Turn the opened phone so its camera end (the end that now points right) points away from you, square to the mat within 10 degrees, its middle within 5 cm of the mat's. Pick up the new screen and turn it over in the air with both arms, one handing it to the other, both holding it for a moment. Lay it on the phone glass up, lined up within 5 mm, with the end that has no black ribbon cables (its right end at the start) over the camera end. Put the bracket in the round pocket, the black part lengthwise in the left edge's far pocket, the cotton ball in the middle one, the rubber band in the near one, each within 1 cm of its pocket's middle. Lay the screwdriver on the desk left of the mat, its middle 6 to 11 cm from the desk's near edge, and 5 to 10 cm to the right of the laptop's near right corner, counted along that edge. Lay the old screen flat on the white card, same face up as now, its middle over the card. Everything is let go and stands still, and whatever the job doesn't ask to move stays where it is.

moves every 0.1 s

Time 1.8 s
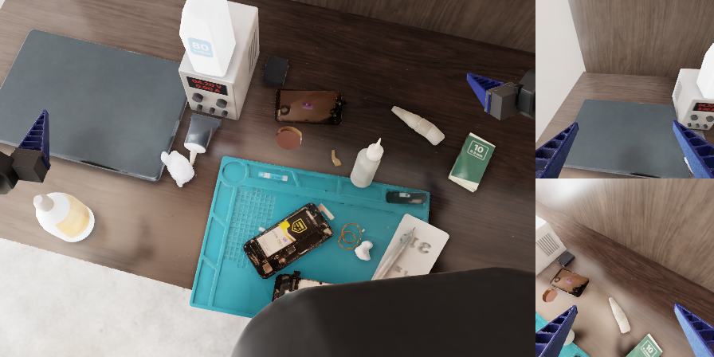C571 R579636338469560574593504536104e616636246 L420635322514528595599500486103e411641197

L508503498500500500460
L515505496499499500460
L522513512491493495460
L524517530485488490471
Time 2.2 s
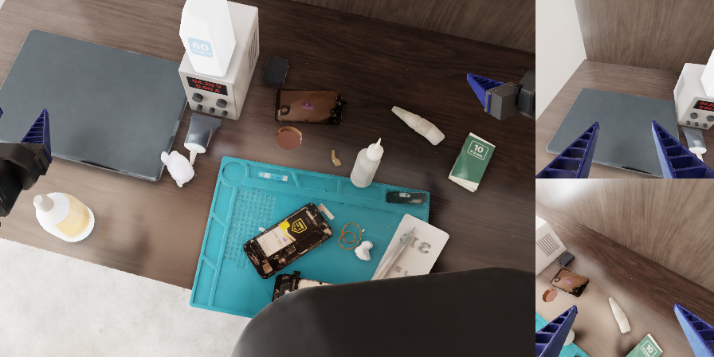C571 R579636338469560574593504536104e616636246 L425640325507536593600494495053e415644205

L545512531486489490484
L557514524486488491494
L569511511488491492500
L569510500488492492500
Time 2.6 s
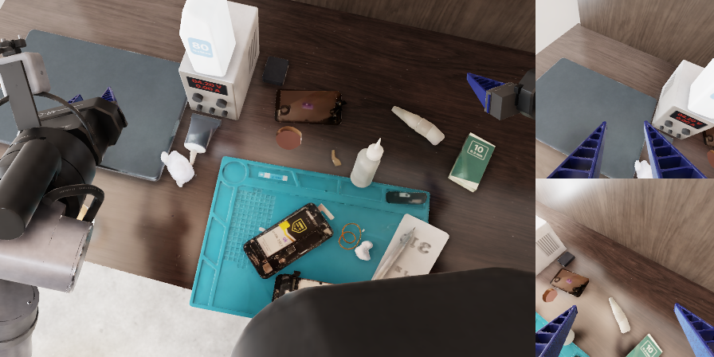C571 R579636338469560574593504536104e616636246 L447646333496555584597481517042e424648234

L566511487488492492500
L563511478489492493500
L558512468488491493500
L550512461487490495500e446371581
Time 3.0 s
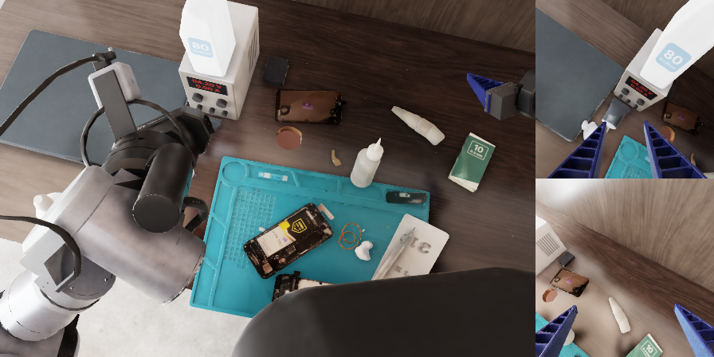C571 R579636338469560574593504536104e616636246 L473649326498566575592471528042e429639253

L539520447481484494500e474359580
L532529433476477494500e505376569
L531533434472471493500e533406557
L537534439471468493500e551439544
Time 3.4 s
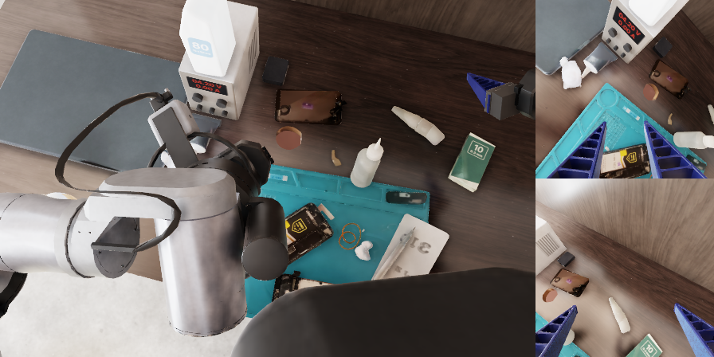C571 R579636338469560574593504536104e616636246 L491657309498583556582469549042e429613272

L550530453472470492500e562469532
L561526467475475491500e562492520
L560523482481482490500
L556526485482483489500
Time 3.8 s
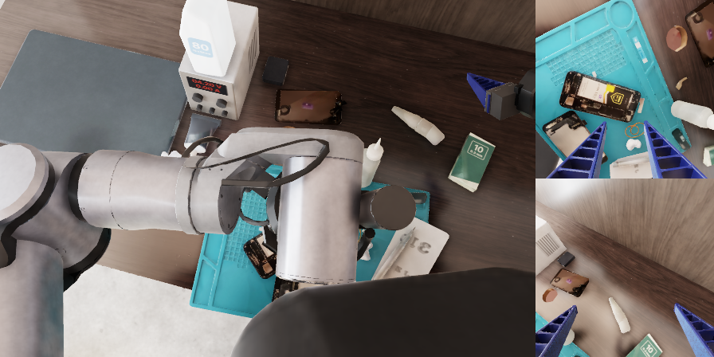C571 R579636338469560574593504536104e616636246 L515668296498597524556481581042e451609280

L554531485481483489500
L552534485481484489500e529512496
L545534487483485490500e522508496
L536532492486487493500
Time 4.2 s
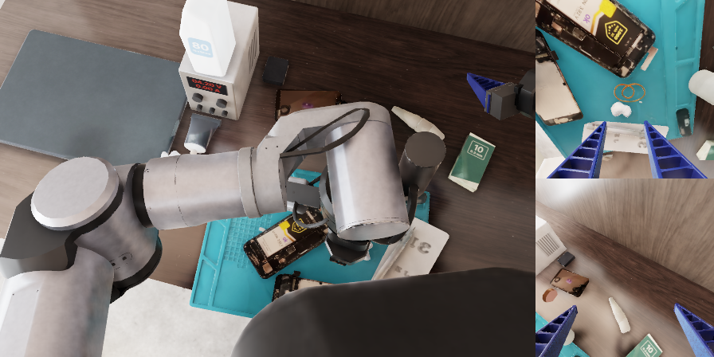C571 R579636338469560574593504536104e616636246 L536682290511599500535496594042e462615279

L524523493492493496500
L514515495498498499500
L507507498
L502503499e502496502
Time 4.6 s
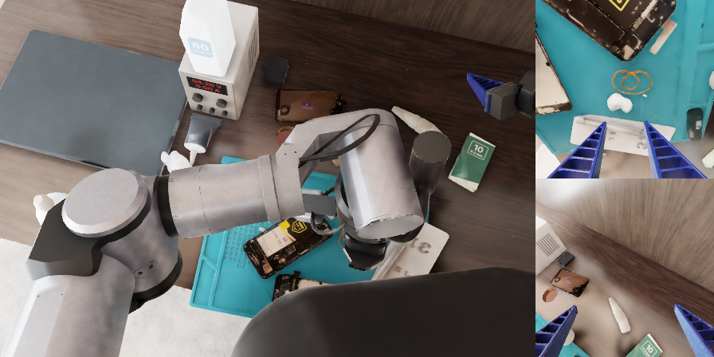C571 R579636338469560574593504536104e616636246 L542687288514599496531500595042e467619277

Le500495502
L499500502
hold
hold
L499502500500502500500
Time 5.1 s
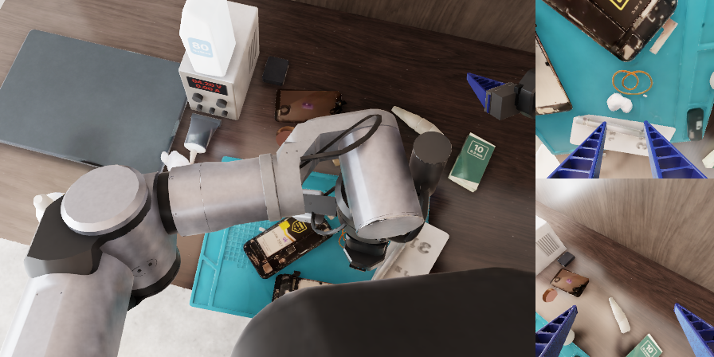C571 R579636338469560574593504536104e616636246 L542687288514599496532500595042e467618277

L498503499500504500500
L497506498500507501500
L496508497500509501500
L498507497499507500500
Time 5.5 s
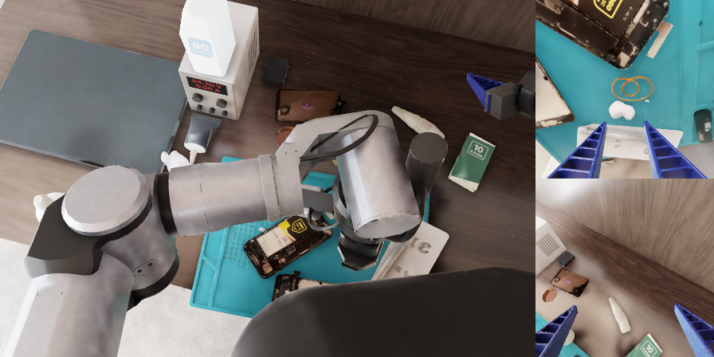C571 R579636338469560574593504536104e616636246 L541689288512599495542500591042e467618277

L499505497499504500500e499493503
L500503498e499492503
hold
hold
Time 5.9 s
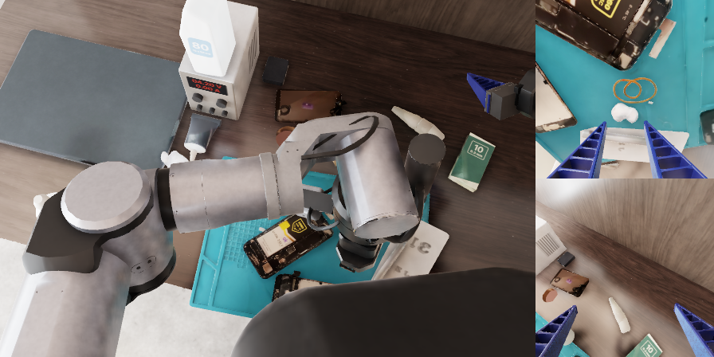C571 R579636338469560574593504536104e616636246 L541690287512599494544500590042e466616278

hold
L500502500
L500505500
L500505499
L501506498
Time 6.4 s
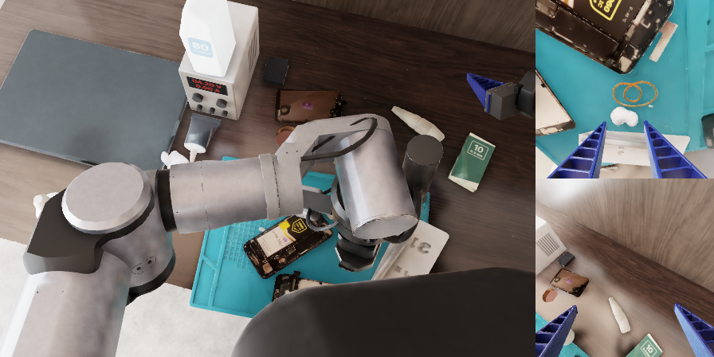C571 R579636338469560574593504536104e616636246 L540692287512599494543500590042e466616278

L501507499
L500505499e499495502
L500504499e499494503
L499503501
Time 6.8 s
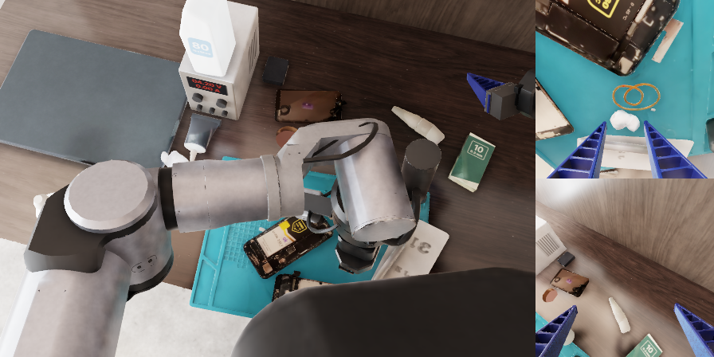C571 R579636338469560574593504536104e616636246 L541694287512599494544500590042e467616278

L500504500
L500504500
L500504499
L501504499
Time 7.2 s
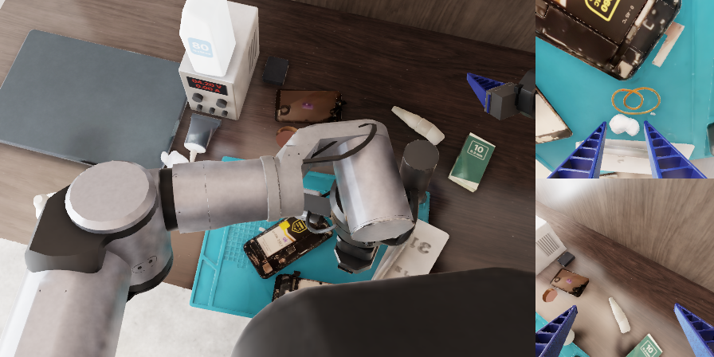C571 R579636338469560574593504536104e616636246 L540695287512599494543500590041e467616278

L500500500
hold
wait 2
L500501500500500500494
L500501500500500500494
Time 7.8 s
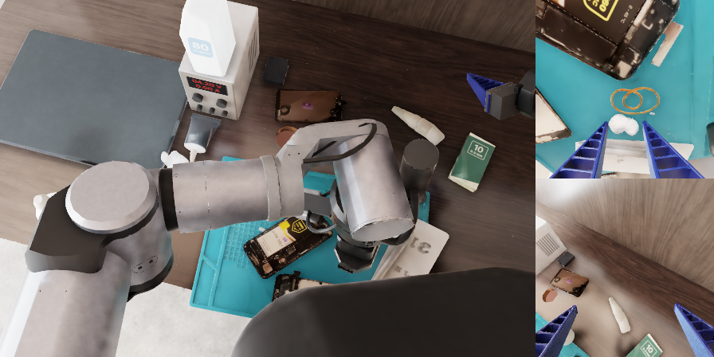C571 R579636338469560574593504536104e616636246 L541695287512599494544500590037e467616278

L500501500500500500488
L500501500500500500488
L500501500500500500490
L500501499500500500495
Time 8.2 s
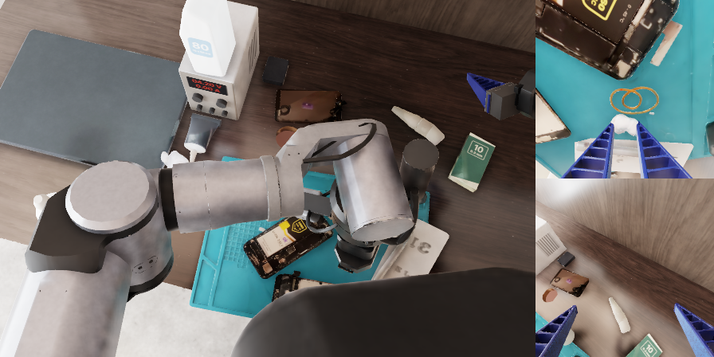C571 R579636338469560574593504536104e616636246 L541695288512599494544500590024e467616278

L499501499
hold
hold
hold
L496493500
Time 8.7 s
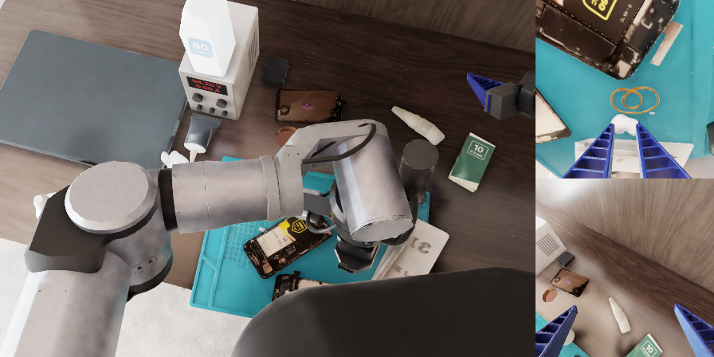C571 R579636338469560574593504536104e616636246 L540694287512599494544500590024e465616278

L493486500
L480476503500497500500
L466470504500494500500
L453476506501493499500
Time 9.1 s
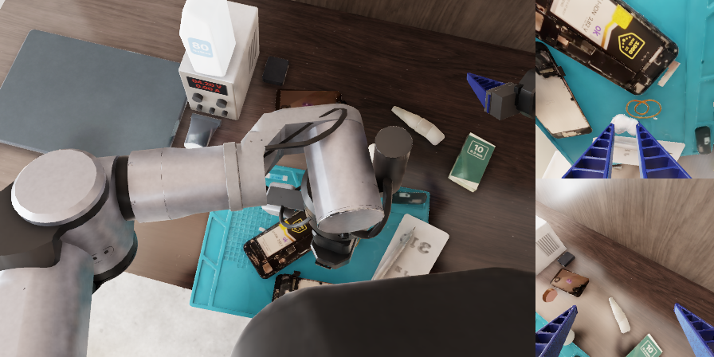C571 R579636338469560574593504536104e616636246 L528686288512599494538501593024e454612279

L448485504501494499500
L444493502500493500500
L444495503500493499500
L443498504500493499500
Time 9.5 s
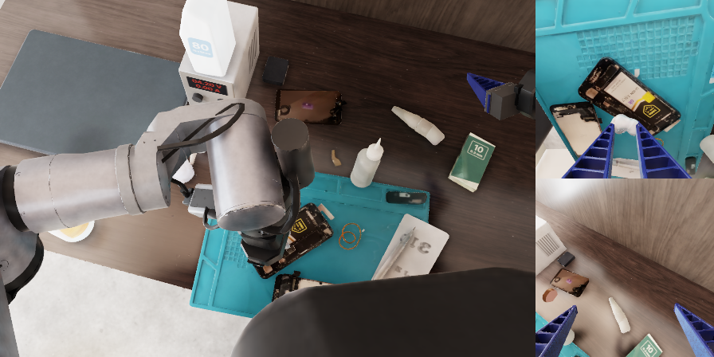C571 R579636338469560574593504536104e616636246 L504683290512599496528501596024e431610275

L444500504501493499500e449502474
L450506503501493499500e457505472
L454513503500493499500
L468518503500495499500
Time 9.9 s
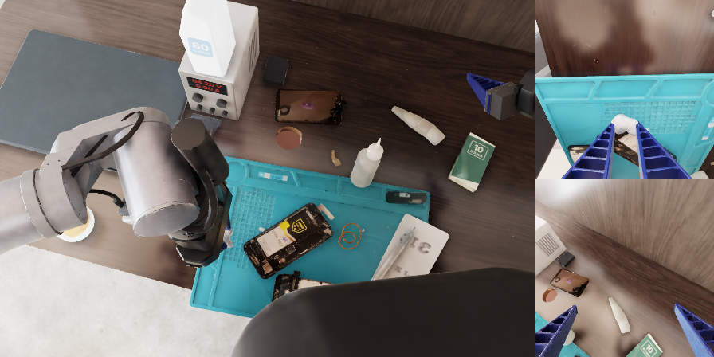C571 R579636338469560574593504536104e616636246 L483688291513599497518500598024e414610264

L479520503500496500500
L490516501
L494511501
L498505501
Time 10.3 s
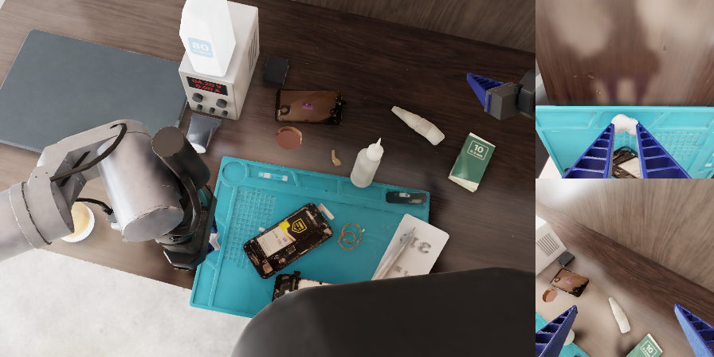C571 R579636338469560574593504536104e616636246 L479693291513599497516501599024e412612261

hold
L500499502
L500499502
L500499502
L501499502
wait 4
L501499500500501500532
